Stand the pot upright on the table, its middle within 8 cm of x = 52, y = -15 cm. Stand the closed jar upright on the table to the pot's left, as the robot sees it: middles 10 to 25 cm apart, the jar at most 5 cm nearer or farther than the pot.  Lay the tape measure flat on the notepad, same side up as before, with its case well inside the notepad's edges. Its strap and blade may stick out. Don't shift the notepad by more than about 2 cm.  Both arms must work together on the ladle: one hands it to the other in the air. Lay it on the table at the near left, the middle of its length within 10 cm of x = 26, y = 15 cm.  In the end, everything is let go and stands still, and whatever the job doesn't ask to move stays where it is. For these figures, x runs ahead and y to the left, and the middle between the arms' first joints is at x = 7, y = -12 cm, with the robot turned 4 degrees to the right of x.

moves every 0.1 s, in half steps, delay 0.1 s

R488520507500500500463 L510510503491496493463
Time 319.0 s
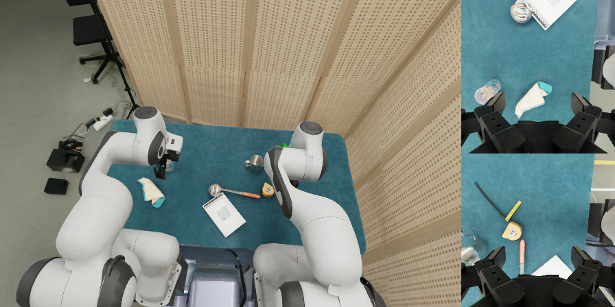C557 R561736369501600497491497400085e548649253 L437734382501600499490499400085e423650265

R475540512500500500463 L520520505481492483463
R461562519500502500465 L533530508470486474466
R447582521498502500480 L539538511462484468481
R439592524498504502495 L541544517458484467500
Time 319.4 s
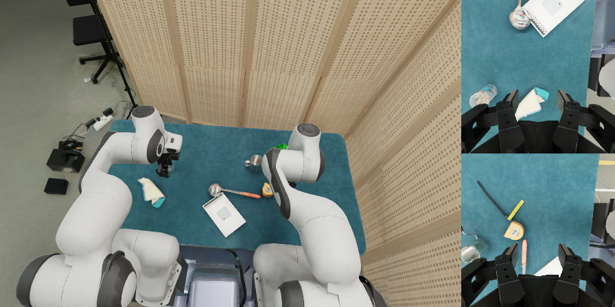C557 R559739370501600499492499400051e548649254 L440735381508599494494494400049e423648269

R437594524 L543544521456484467500
R439594524496504504500 L546544523456486465500
R439592524496504504500 L546542523458486465500
R441590524496504502500 L541538521460488467500
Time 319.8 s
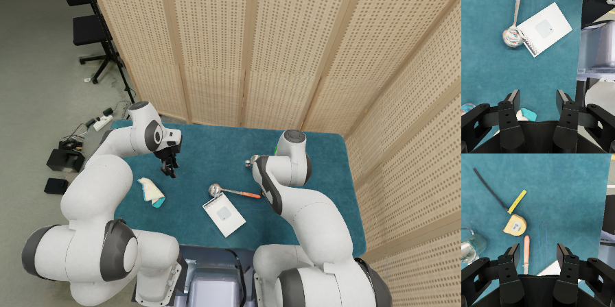C557 R552750374502600500492500400048e548646261 L445741383525594477501476403048e423643283

R439590524496506502500 L537536520462488468500
R439590524496506502500 L527524514472494478500
R439592524496506504500 L517514511483498485500
R439592524496504504500 L512504507491500493500
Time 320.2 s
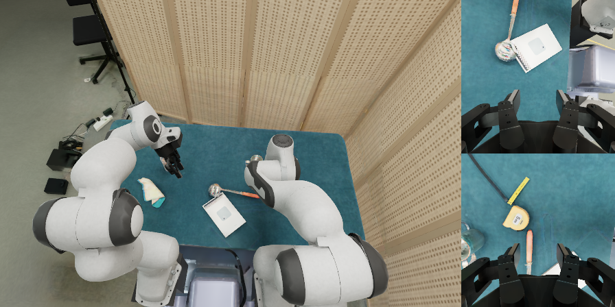C557 R545761377502600500491500400048e548643272 L450746385539586465503461408048e423641297

R439594522496504504500 L510496503496500494500
R439594522496504504500 L510494501496500494500
R439592522496506504500 L508494499496500494500
R451570517496506504500 L506498502496500494500
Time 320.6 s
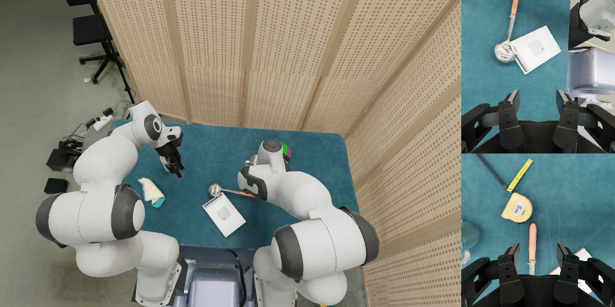C557 R538773381501600501491501400048e548641285 L450746385540584464503460409048e424641300

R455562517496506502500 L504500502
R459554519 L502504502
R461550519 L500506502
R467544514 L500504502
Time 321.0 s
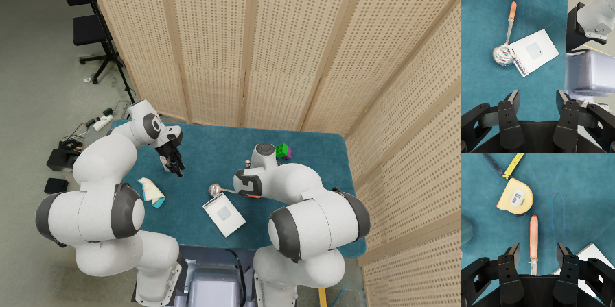C557 R533781382500600501489501401048e547641296 L451746385542583463502458409048e424641300

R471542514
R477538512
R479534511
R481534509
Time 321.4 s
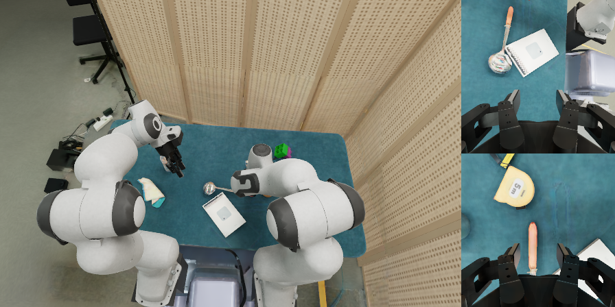C557 R530785384499600500488500401048e547642302 L451746386541583462502458409048e424641302

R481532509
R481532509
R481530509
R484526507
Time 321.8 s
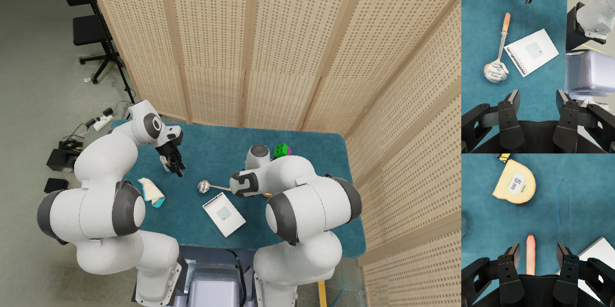C557 R528787385500600500488500401048e547643305 L451746386541583462502458409048e424641302

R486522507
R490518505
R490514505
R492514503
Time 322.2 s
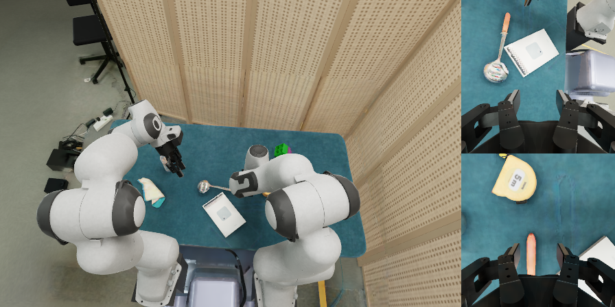C557 R527789385499600500488500401048e547643307 L451746386541583462502458409048e424641302

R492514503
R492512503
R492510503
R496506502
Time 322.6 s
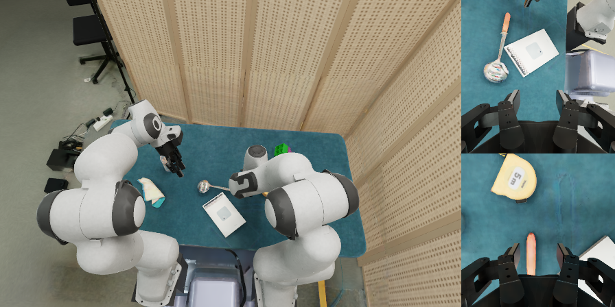C557 R527790385500600499488500401048e546643309 L451746386541583462502458409048e424641302

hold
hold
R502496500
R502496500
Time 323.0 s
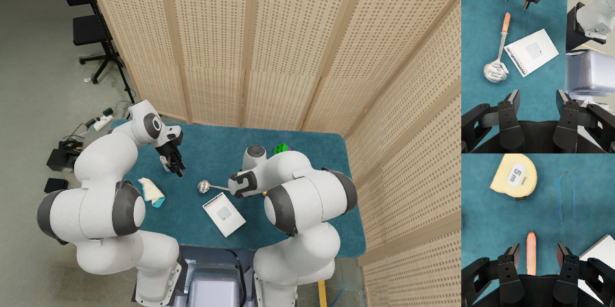C557 R526791386500600499488499401048e546644310 L451746386541583462502458409048e424641302

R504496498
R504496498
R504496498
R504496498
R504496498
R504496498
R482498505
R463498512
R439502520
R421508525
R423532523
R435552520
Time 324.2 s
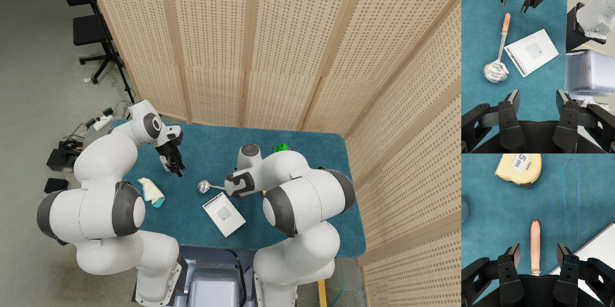C557 R519789388501600502488502401048e545644311 L451746386542583462502458409048e424641301

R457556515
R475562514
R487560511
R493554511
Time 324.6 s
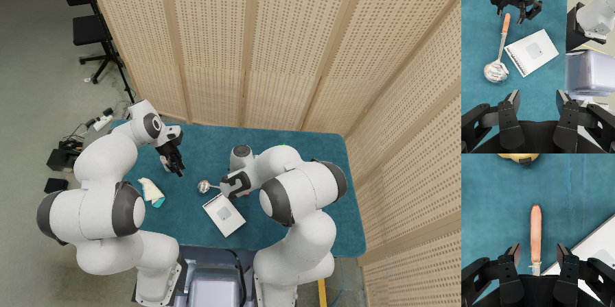C557 R513795389501600500488500401048e544647318 L451746386542583462502458409048e424641301

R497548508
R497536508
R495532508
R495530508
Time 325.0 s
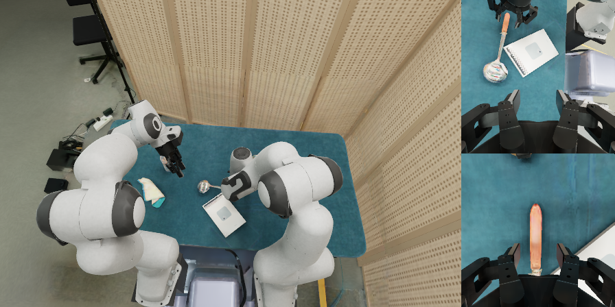C557 R513800389500600500488500401048e544649324 L451746385542583462502458409048e424641301

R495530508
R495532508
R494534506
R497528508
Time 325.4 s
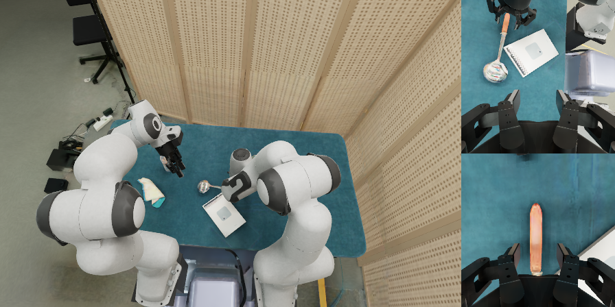C557 R513802389500600500488500401048e543650326 L451746385542583462502458409048e424641301

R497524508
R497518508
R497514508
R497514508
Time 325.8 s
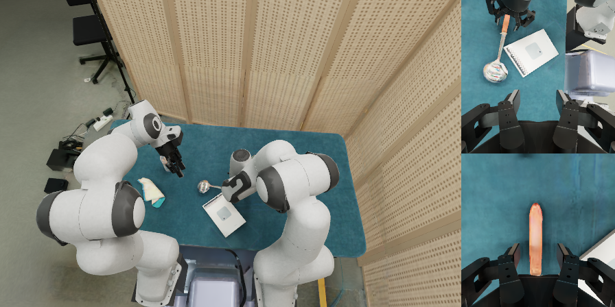C557 R513804389500600499488500401048e543651328 L451746385542583462502458409048e424641301

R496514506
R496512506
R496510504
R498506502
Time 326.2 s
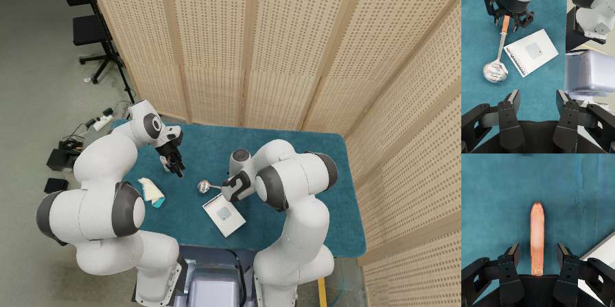C557 R513805390500600499488499401048e543652329 L451746385542583462502458409048e424641301

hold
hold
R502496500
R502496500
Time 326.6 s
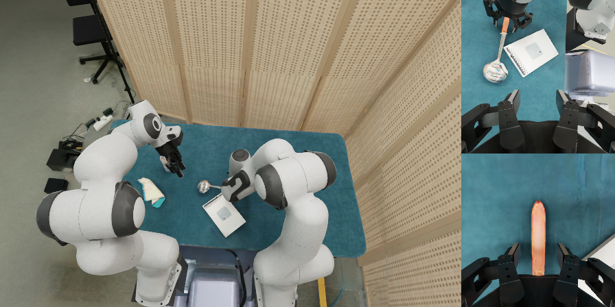C557 R512806390500600499488499401048e542653330 L451746385542583462502458409048e424641301

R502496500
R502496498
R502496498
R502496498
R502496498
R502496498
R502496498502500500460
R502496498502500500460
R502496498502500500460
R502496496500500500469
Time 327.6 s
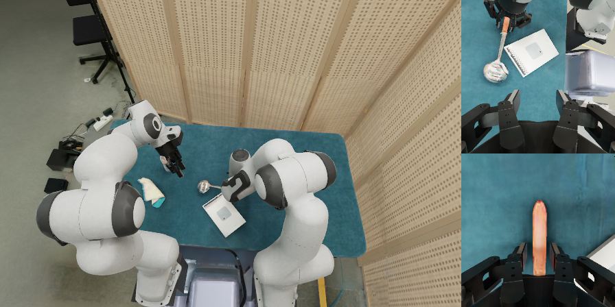C557 R512806391500600500488500401024e542653330 L451746385542583462502458409048e424641301

R502498496500500500483
R502498496500500500484
R502498496500500500484
R502498496
R502498496
R502498496
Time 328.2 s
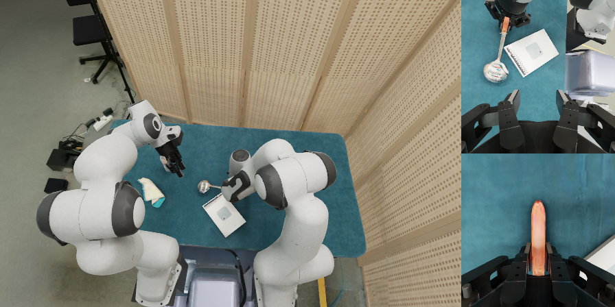C557 R512806391500600500488500401017e542652330 L451746385542583462502458409048e424641301

hold
R498474498
R496450500
R481432491
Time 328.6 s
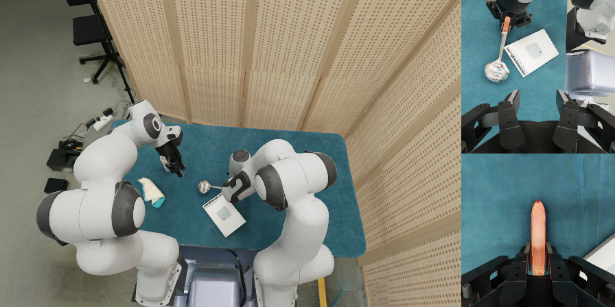C557 R513805390500600500488500401017e543652328 L451746385542583462502458409048e424641301

R469418480
R450422467
R441432458498496502490
R433446450498494502490 L502524494
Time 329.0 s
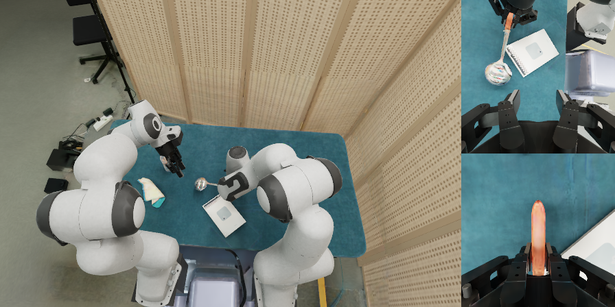C557 R509795389501600501488501401017e542648320 L451746385542583462502458409048e424641301

R426458447496494502490 L501548488
R422468445496496502490 L505572480
R420472447 L508586473
R418474447 L516592471
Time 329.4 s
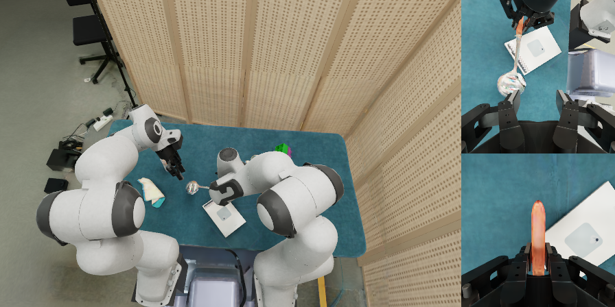C557 R499789382501600502492502400017e541645312 L450752384541584464504458409048e424641301

R419474449494500502490 L522594474
R425474451 L529594476500506496500
R431476458496498502490 L531588480500506496500
R446480471 L529570486498506496500
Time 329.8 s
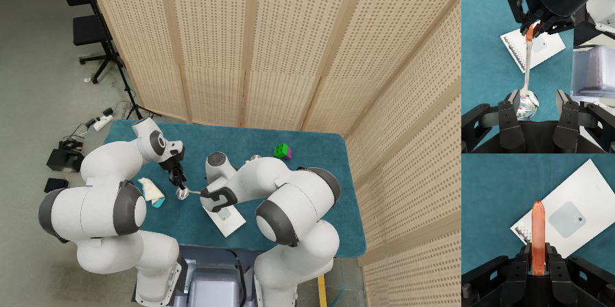C557 R489786375501600502494502400017e539644308 L452764378541584465505459409048e424641303

R463484482 L529560488498506498500
R477488491494502502490 L528550494498506496500
R484492495494504502490 L528546496498506496500
R484492497494504502490 L524538498498506496500
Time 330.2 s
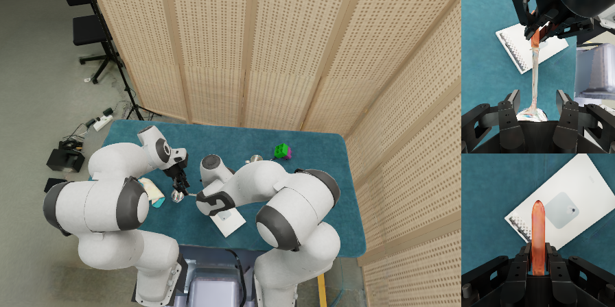C557 R485785373501600502495502400017e539644306 L455771375541584464504459409048e425641306

R484492497494502502490 L520536499498506496500
R484492497494502502490 L520534501
R486494499 L520532501
R488496501 L520532499
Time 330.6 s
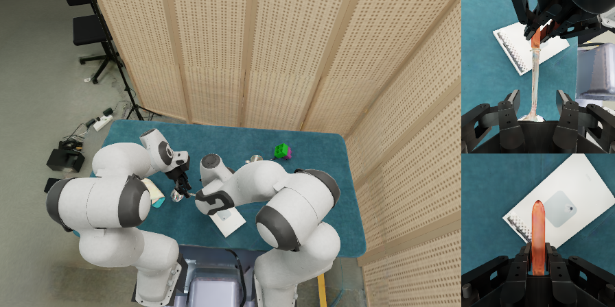C557 R484785372501600501493501400017e538644305 L456774374541584464504459409048e426641308

R494498502 L520532499
L520532499
R502504502 L518528501
R504504502 L516524503
